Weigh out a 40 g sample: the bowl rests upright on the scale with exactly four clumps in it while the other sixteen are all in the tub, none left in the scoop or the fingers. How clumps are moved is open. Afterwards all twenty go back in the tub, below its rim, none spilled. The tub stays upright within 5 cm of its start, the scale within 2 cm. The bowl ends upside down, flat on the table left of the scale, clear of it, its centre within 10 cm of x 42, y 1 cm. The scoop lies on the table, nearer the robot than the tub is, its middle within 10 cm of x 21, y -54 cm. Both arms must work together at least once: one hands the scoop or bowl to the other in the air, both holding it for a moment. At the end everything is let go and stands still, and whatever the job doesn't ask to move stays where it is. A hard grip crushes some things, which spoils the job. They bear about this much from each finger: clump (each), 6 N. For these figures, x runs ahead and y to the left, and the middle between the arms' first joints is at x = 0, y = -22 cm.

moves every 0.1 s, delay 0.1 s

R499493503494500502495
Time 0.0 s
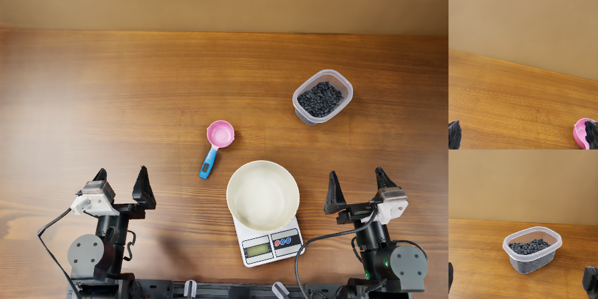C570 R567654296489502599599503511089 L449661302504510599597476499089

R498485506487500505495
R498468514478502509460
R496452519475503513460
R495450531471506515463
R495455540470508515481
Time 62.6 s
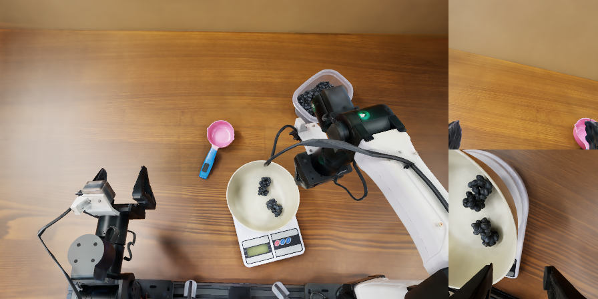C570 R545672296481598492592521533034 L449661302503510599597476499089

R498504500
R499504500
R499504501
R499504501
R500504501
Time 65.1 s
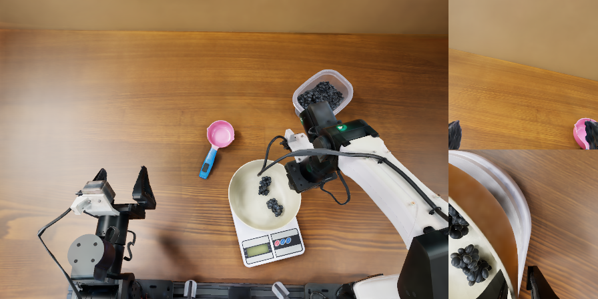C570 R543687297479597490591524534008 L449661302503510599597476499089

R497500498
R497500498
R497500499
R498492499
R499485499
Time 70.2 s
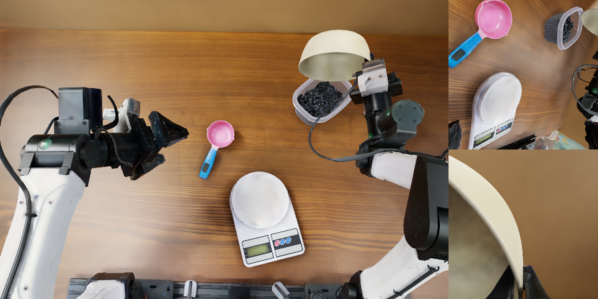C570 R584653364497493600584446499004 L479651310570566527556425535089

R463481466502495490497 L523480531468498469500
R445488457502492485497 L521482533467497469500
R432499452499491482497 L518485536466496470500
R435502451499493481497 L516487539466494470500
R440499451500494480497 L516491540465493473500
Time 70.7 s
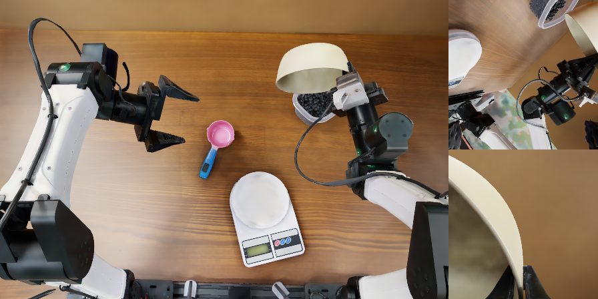C570 R564645351483493598575435508004 L487649323588547502532438572089

R444499453501495480497 L516493538463492476500
R454500459501497482497 L519495526465492485500
R462503465501499484497 L524496514467494494500
R477507475501502488497 L524494504472496499500
R486509482500503490497 L520496503476497501500
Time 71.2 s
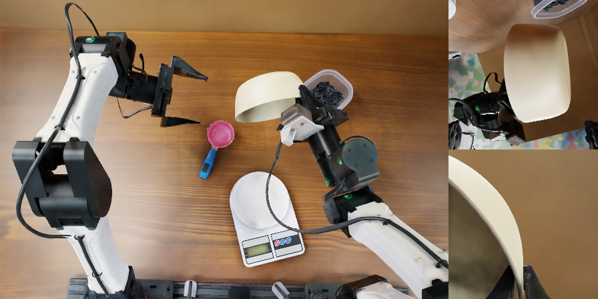C570 R538640334468496595558420516004 L494649333595532493517471594089

R497512490498504493497 L511501502482497500500
R502513494498504496497 L505503502487498500500
R505512497499504497497 L503503502492499499500
R504513497498503498497 L503502502495499499500
R503513497498502498497 L503502502496499499500
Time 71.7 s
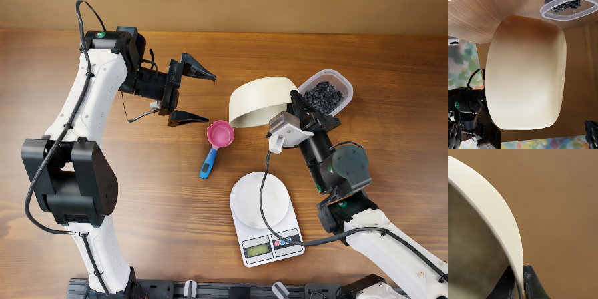C570 R535640332469497595553417515004 L497648333594532490515486598089

R502513497 L503501501496500499500
R502509497 L503501501497500499500
R501506499 L502501502
R501503500
L501498501
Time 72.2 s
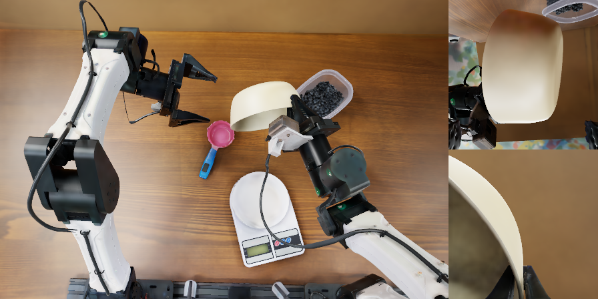C570 R536643331471499596552416515004 L497649333594532489515489598089

L501498500
hold
hold
hold
hold
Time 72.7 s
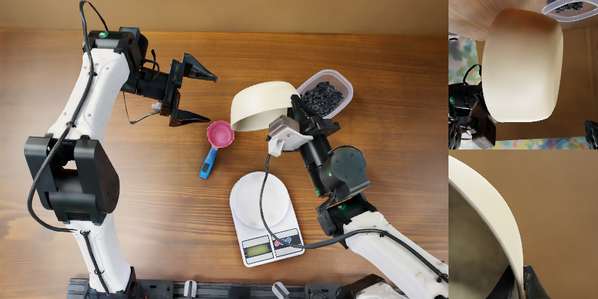C570 R536643331471499596552416515004 L498649333594532489515489598089

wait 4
L513503496498499499500
L526507492495498498500
L531506486491498498500
L529497484490498499500
L515491488491497499500
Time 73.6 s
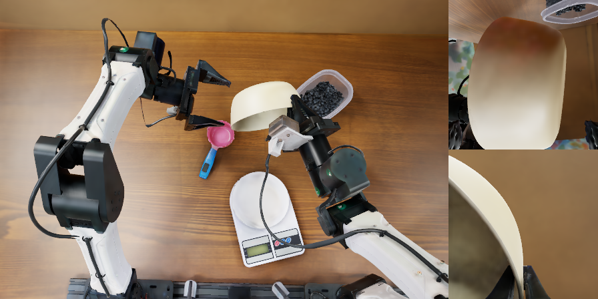C570 R536643331471499596552416515004 L506654333595530490515487598089

L504491490492497500500
L499492492495498500500
L499491494
L499491494
L499491494
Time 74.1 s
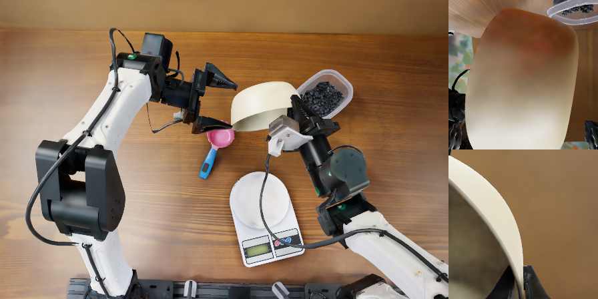C570 R536643331471500596552416515004 L509654332595529489513495599089

L499492496
L500495498
L503500499
L506503499
L509504498
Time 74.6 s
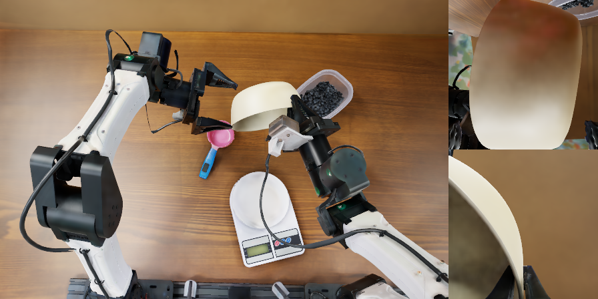C570 R536643331471500596552416515004 L509652331595529490513492599089

L510503498
L510503498
L509503499
L505503499497499501460
L502502500497499502460
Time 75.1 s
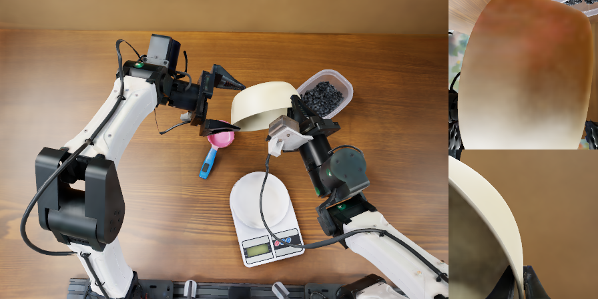C570 R536643331471500596552416516004 L513653330595528490513491599084

L501501499498500501460
L501501499498500501460
L501501499498500501460
hold
hold
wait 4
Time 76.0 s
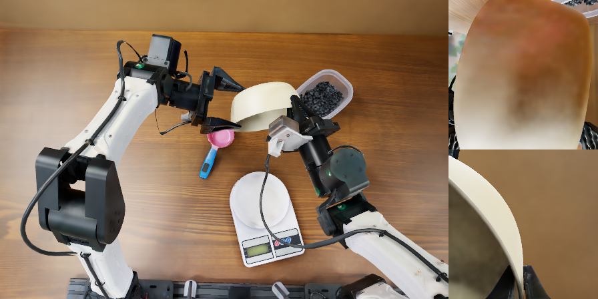C570 R536643331471500596552416516004 L513653330595529490513492599079

hold
hold
R500499500501500500521
R500499500501500500521
R500500500500500500514
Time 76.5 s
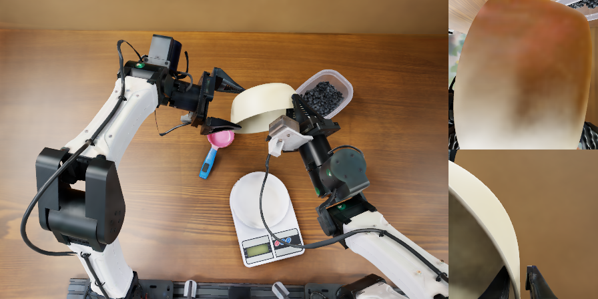C570 R536643331471499596553416515017 L514654329595530489513495599079

R500503500 L497498505503499499490
R500503500 L496498505503499499490
R500503500 L497498504503499499490
R504503489 L498499502
R508503477 L498499501
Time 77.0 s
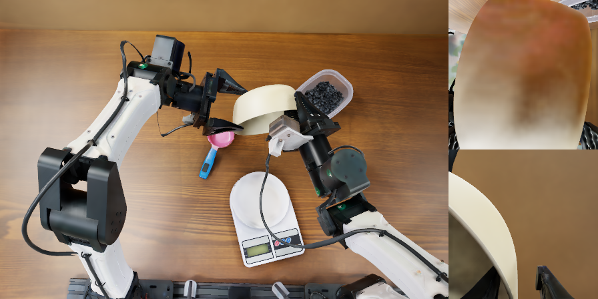C570 R536643331471499596553416515023 L514654329595530489513495599079

R514501460
R516498451
R495502478496497491500 L488499499505500503490
R474507510490495482500 L477499499510499507490
R457508531486492474500 L460499501521499513490
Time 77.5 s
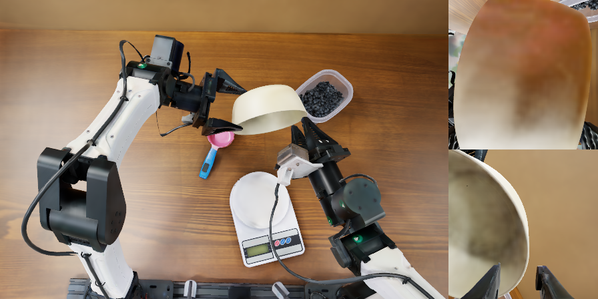C570 R538646318468508594547415523024 L513654329594531489513496599079

R450503537486490471500 L448496504531499517490
R449499533489487470500 L441499504537500521490
R451498531491486470500 L439508502539501524490
R454501524491485470500 L439526497536502527490
R455502520492483470500 L438541494532502528490
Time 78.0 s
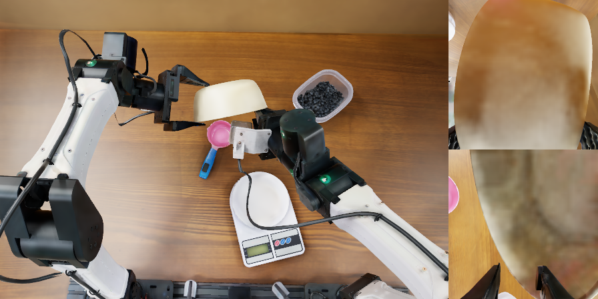C570 R516660329465559572496422562024 L489653332586549513511458590079

R459499516494482471524 L437550493530502530490
R461495515495481474524 L436554492529502532490
R462492510496479476512 L437554490527502532490
R464503499492477475500 L439547492528502530490
R470518487488475472500 L440539495528501527490
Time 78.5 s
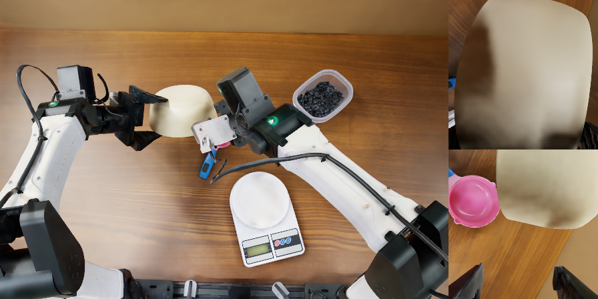C570 R503665331476584549455445571047 L465669333570562537523432570079

R473522483487474473500 L446536494526501524490
R479519480487473475500 L464535492519502515490
R482516478487472476500 L478535490514502508490
R486520479489475480500 L491532491510503502490
R487525481491477483500 L498532491507503496490
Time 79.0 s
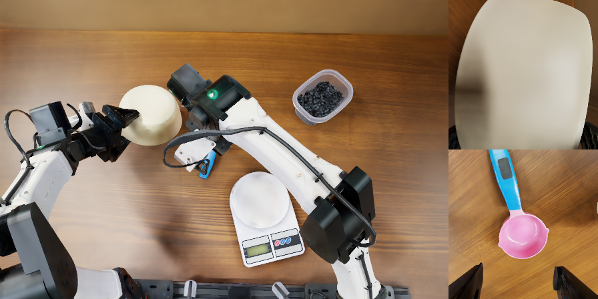C570 R496673321499598518420489558047 L447681334555558560537419544078

R492528489495485489500 L502535490504503493490
R495527497499491494500 L503535489503503492490
R499517501500495497500 L503532490502503492490
R502512499500497497500 L503528491502502492490
R503509498500498497500 L504520492500502494490
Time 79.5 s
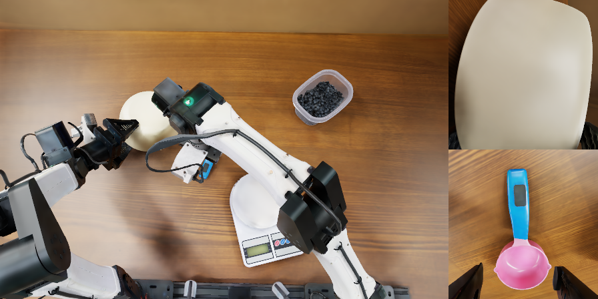C570 R493681317506599511411500546047 L445691333559548565533412534078

R503509498500498497500 L505514491498502495490
R503506498500499497500 L504509493498501497514
R502505499 L503509494498501498511
R501504499 L502510495497500498510
R501504498 L501510495497500499500
